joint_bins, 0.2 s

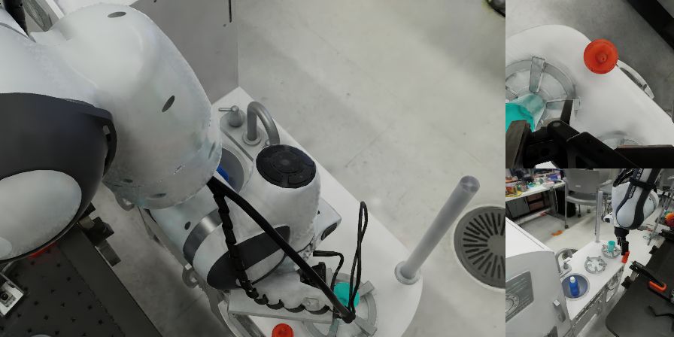R joints 2 56 -8 -114 -4 164 -46, 513 -86 117, -11 -13 -99, -73 68 -1, 87. Camera 323 -274 1052, 29 37 -88, 79 -61 0

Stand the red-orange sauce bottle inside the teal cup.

125 127 127 127 127 128 126 253
